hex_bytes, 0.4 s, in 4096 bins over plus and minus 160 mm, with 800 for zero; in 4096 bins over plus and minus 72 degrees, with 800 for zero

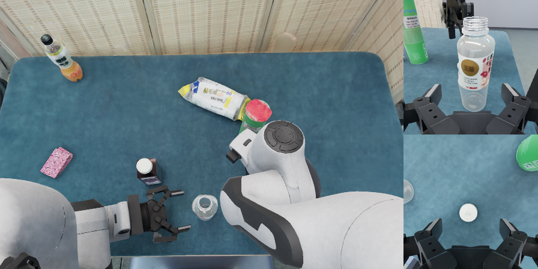R 133 779 188, -1 100 1, 72 0 70, 81. L -60 782 103, 92 34 21, 23 0 -97, 85. Camera 875, -2 92 39, 100 2 0

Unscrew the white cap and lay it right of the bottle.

80080076E7FC80380700080780579E8047F8801010
